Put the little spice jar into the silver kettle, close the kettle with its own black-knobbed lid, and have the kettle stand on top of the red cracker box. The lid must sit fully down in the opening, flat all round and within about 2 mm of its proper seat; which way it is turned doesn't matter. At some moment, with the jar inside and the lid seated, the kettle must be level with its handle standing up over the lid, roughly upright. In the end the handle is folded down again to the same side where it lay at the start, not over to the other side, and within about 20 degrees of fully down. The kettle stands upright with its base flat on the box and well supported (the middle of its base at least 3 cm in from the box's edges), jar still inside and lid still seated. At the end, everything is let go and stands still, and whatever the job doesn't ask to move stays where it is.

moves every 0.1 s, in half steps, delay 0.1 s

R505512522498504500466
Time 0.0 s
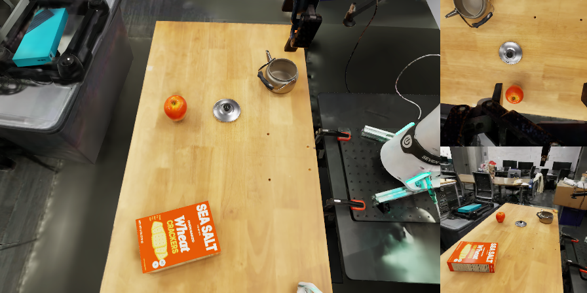C564 R529597360491598516498516401083e654528330

R511524546496508499466
R515534570494512499470
R517542587492514498479
R515544595492514498489
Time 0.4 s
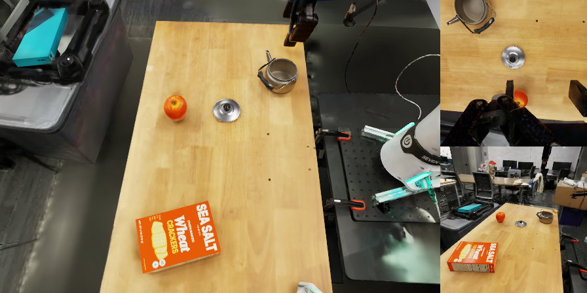C564 R531600365493599514493514401056e653528330

R509534572494508499500
R509534572496508501500
R509536572496508501500
R512540582494510500500
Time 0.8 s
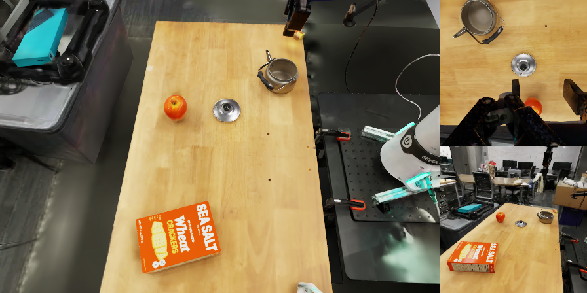C564 R533606376496599511486510402049e650527332

R510532568496508499500
R509534572496508499500
R508536574496508499500
R510538583494510499500
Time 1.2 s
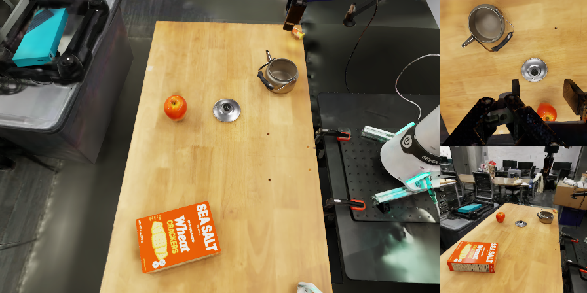C564 R536611386497600509480508402049e647526333

R507530570494508499500
R506530574494508499500
R503530577494508499500
R503534585494510499500
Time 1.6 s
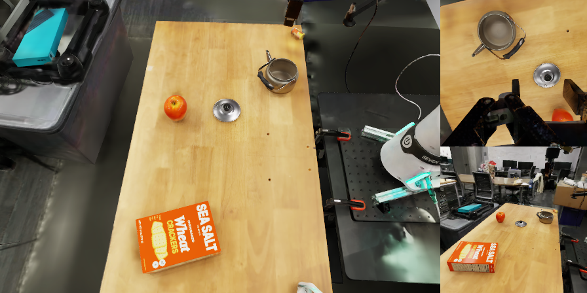C564 R539617396500600506474506404049e643525335

R500526572494508500500
R500530574494510500500
R499530578492510500500
R501534587492512498500
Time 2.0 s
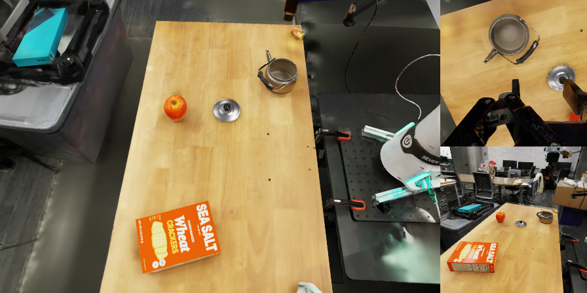C564 R542622407502600504468504405049e637525338

R498528574494508499500
R499530578494508499500
R498532580494510499500
R502536589492512498500
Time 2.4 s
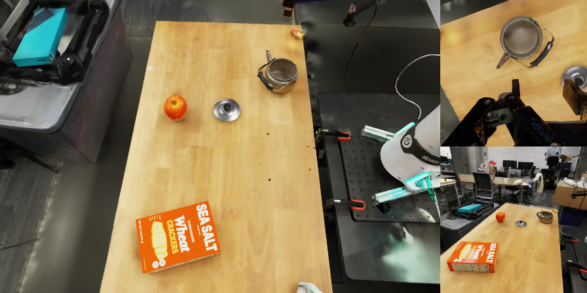C564 R544627417504600501463502407049e630525342

R499528576494510500500
R500530581494510499500
R499532584496510499500
R502536591494510499500
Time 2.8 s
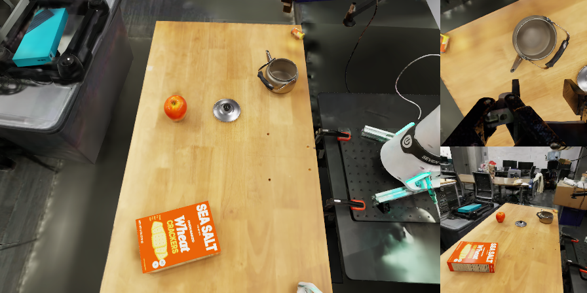C564 R547633427506600498456500410049e622527346

R501530579496508499500
R502534581496508499500
R504536583495510497500
R506540590495512497500
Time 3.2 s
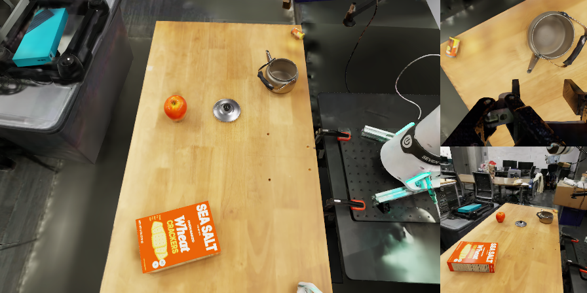C564 R549638437507600495451499413049e613529351

R503532577495510497500
R508538576495510497500
R510542575493510496500
R515546578493512496500
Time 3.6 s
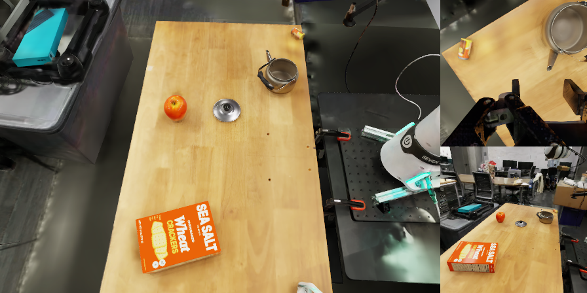C564 R551644447509599493445499416049e605533357

R514536566493508496500
R517542564493508494500
R519546563491510494500
R522554567491512496500
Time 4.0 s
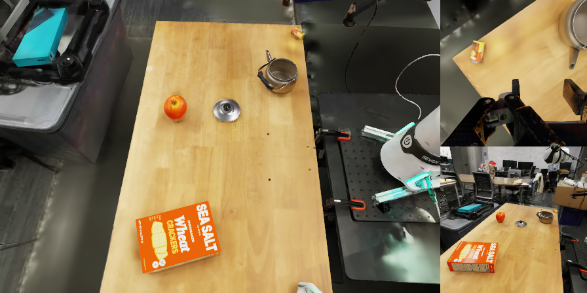C564 R555651456511599491440499420049e599539363

R517542556493508496500
R521550555493508496500
R524554551493510496500
R526562554491512496500
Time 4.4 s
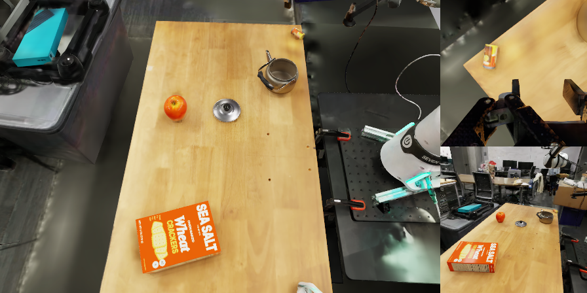C564 R559659464513598488435499424049e594545370

R522548545493510496500
R524554543493510496500
R525560539493510496500
R528564538493512496500
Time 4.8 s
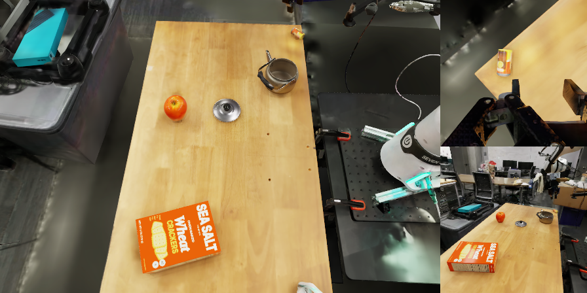C564 R565668470516598485431500428049e590551376

R521554532492510498500
R518550527494508499500
R513542522496506501500
R510536519496504501500
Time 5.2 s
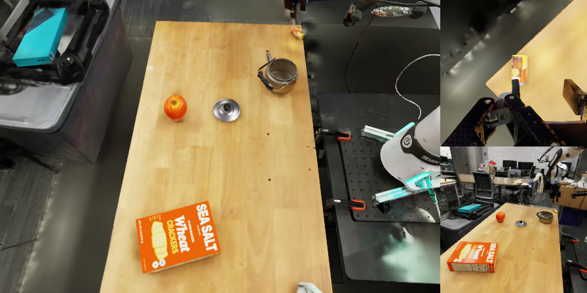C564 R570677473518597483428501431049e588558381

R506530516
R502526517
R500522515499502504500
R498518516
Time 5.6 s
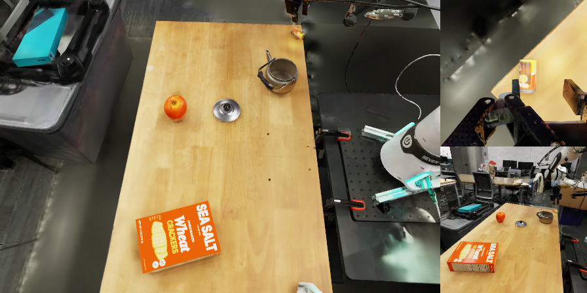C564 R573682474519596481426501432049e588561384

R498516516499502506500
R498516518500502506500
R498518518500502506500
R496514516
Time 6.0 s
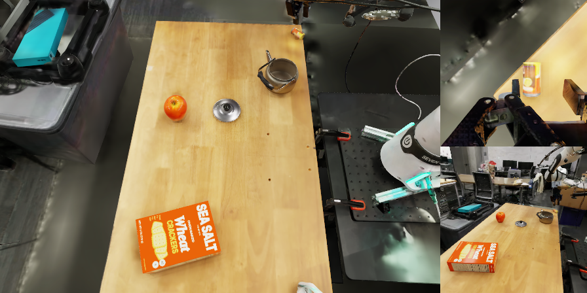C564 R575685474519596480426501433049e588562385

R492510515
R490506514
R488502514500498506500
R488500514500498506500
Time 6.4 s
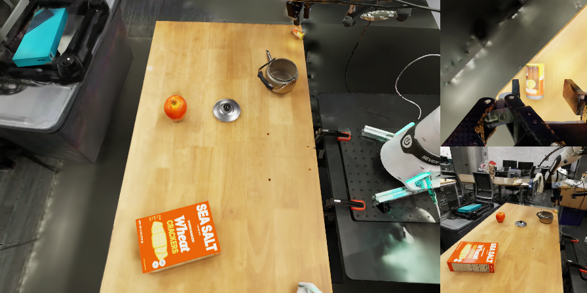C564 R575686475519596480425501434049e588563386

R488500514500500506500
R491502512
R494502509
R497502503
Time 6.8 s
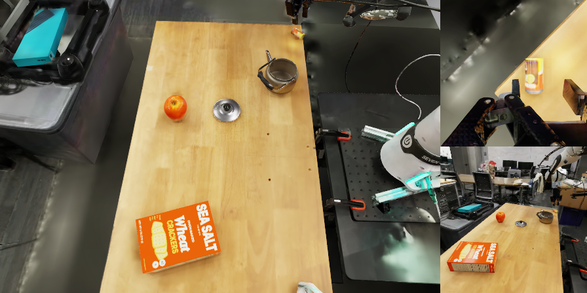C564 R574686476517596480425500434049e588564386

hold
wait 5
R501520496
R500538494
R500538494
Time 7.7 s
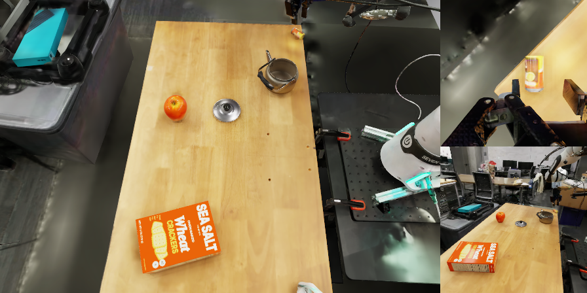C564 R574687476517597480425499434049e588565387

R504546491
R506544491
R508540492
R508534492
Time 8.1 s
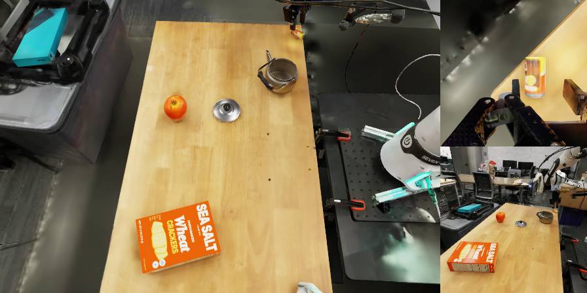C564 R574693476517596480425499433049e587567388

R508528492
R508524492
R506522491
R507520489
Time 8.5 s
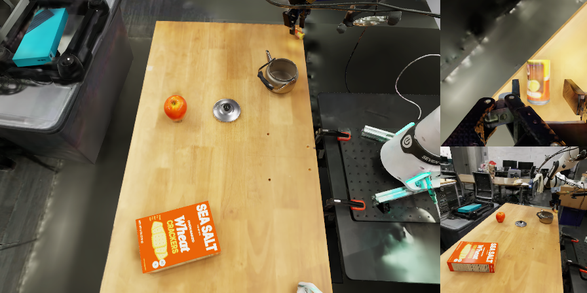C564 R574697475517596480425500434049e586569389

R507520489
R506516491
R506510493
R504506493
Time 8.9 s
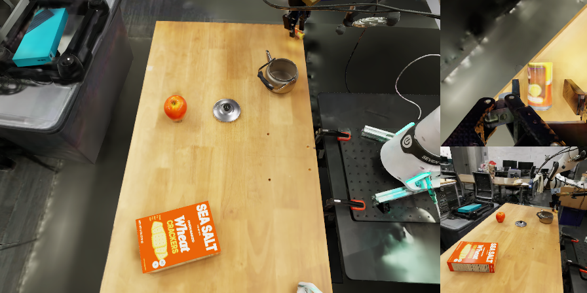C564 R575700475517596480425500434049e586570390

R503502495
R503502495
R503500495
R503498495
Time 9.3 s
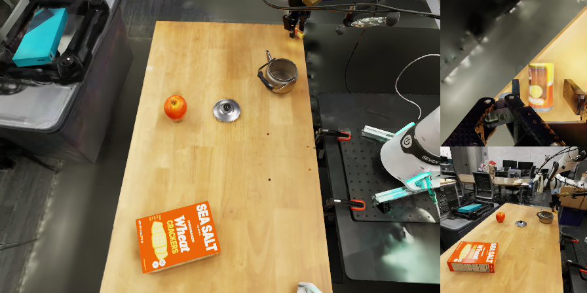C564 R575701475517596480425500434049e586571390

R501496494
R499496496
R499494496
R499494496
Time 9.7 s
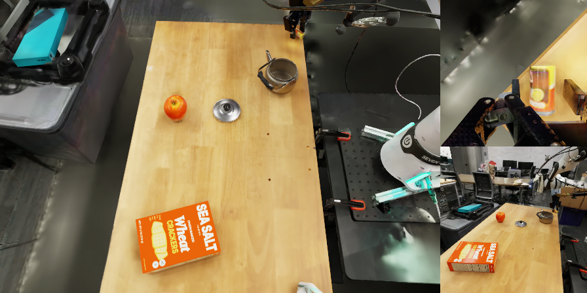C564 R575701474517596480425500434049e586570390

R499494498
R500494498
hold
hold
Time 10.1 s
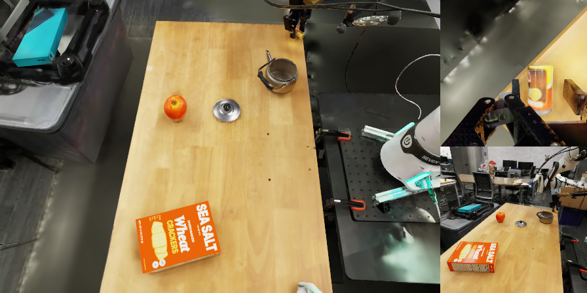C564 R575700474517597480425499434049e586570390

hold
hold
hold
R500502502500498498460
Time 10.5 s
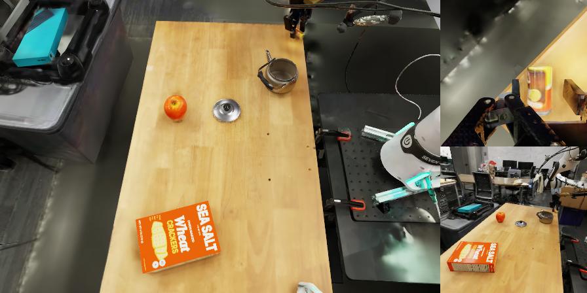C564 R575700474517597480425499434049e586569389

R500502502500498498460
R500502502500498498460
R501500502500500498463
R501500502500500498472
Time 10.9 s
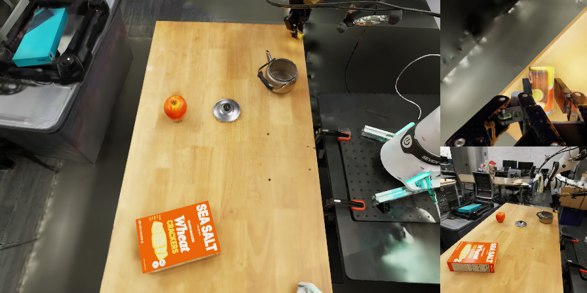C564 R575700474516597480425499434027e586569389

R501500502500500498473
R501500502500500498473
R501500502500500498473
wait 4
R496478507
R489456510
R479416511
R469382507
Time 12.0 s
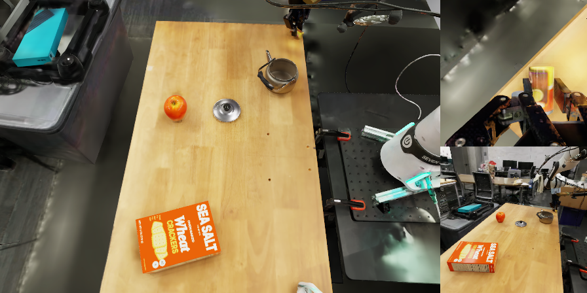C564 R574699475517597481426499433026e587569389

R459360492
R449352475
R440370444500506500490
R434394417505508503490
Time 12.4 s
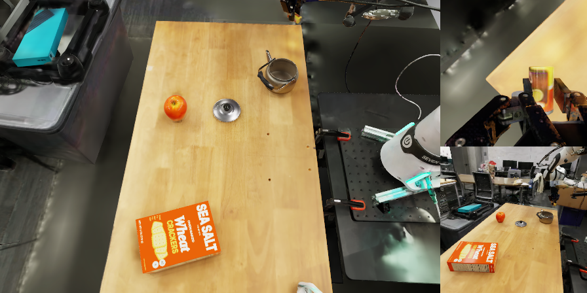C564 R567681476516597482427500432026e588562385

R441432399507508504490
R455460385507508504490
R466478390507508506490
R478490391507510506490
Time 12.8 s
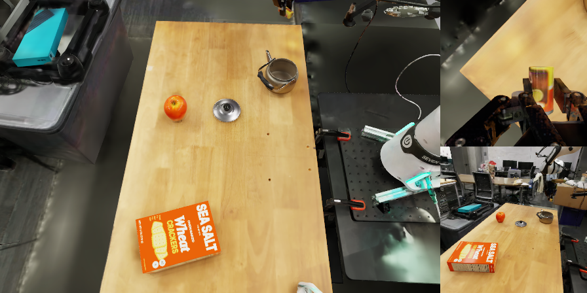C564 R555670466513598485426500433026e589552375

R486492391509510506490
R491492395509510506490
R497492390508508508490
R500492385508508508490
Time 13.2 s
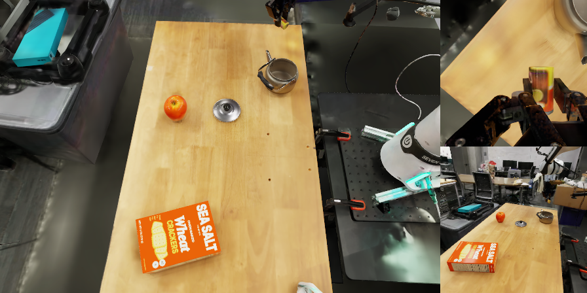C564 R550670452510599489424500435026e591545367

R505492388510508509490
R510492385510510509490
R514494386510510509490
R517494391508510508490
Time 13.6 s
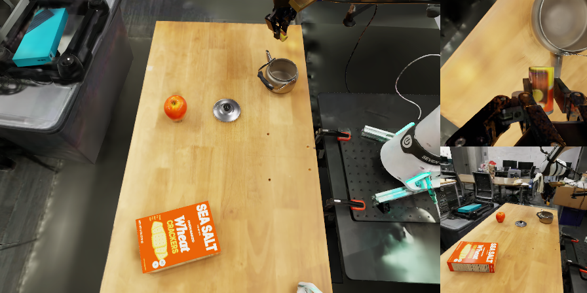C564 R549671438507600493423501436026e596538359

R519494416504508507490
R520494429504508507490
R519494441504506507490
R518496447505506505490
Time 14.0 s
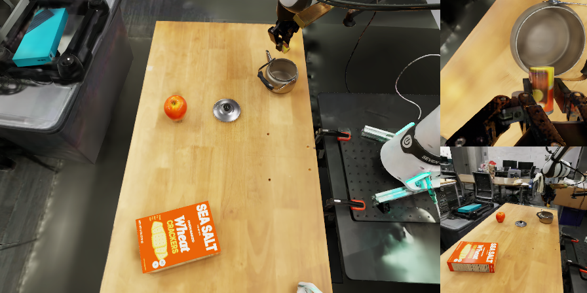C564 R549671428504600496422501438026e602534354

R515496450503506505490
R513496456503506505490
R511494464503506505490
R510494468503506503490
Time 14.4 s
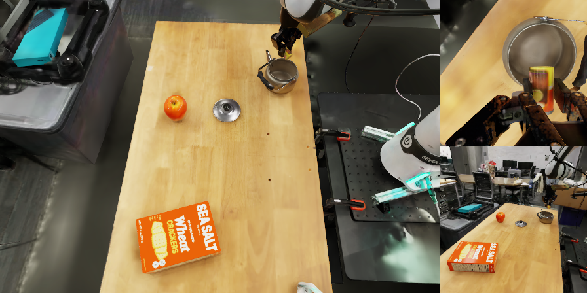C564 R551672421502600498421500438026e606531351

R510494469503506503490
R509494471501506502490
R509496473501506502490
R507496479501506502490
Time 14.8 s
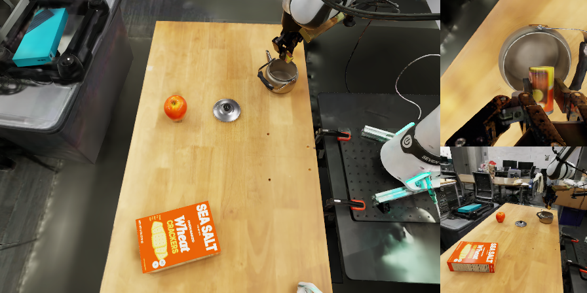C564 R551672418501600499421500439026e608530350

R508496485501506502490
R507494489
R506494491
R506494493
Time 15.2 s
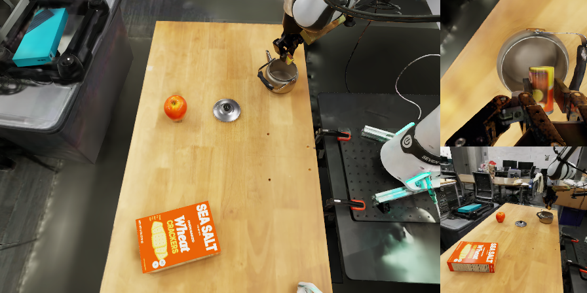C564 R551672416501600499421500439026e609530350

R506494493
R506496493
R503496495
R503498497
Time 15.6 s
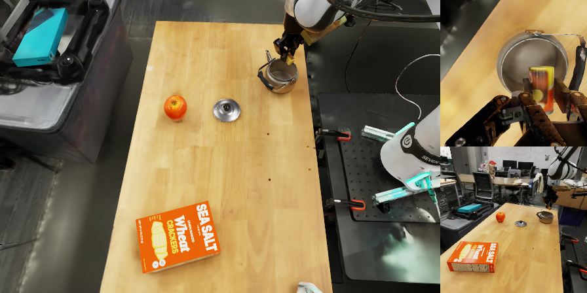C564 R552671416500600500420500440026e610529349

hold
hold
hold
hold
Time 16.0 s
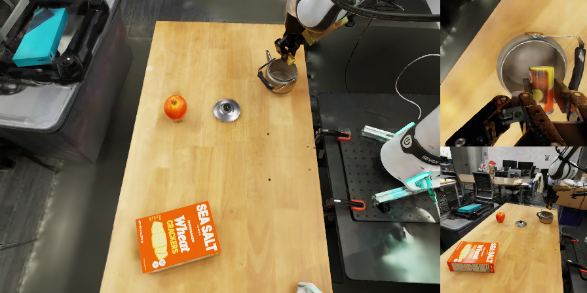C564 R552671415500600500419500441026e611529349

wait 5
R497522503
R497542503
R497572503
R496590501
R494594500
R494574500
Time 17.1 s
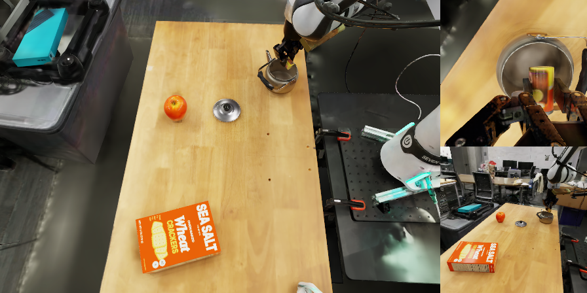C564 R552678415500600501419500442026e606531350

R495562505
R492550508
R489544510
R489540510
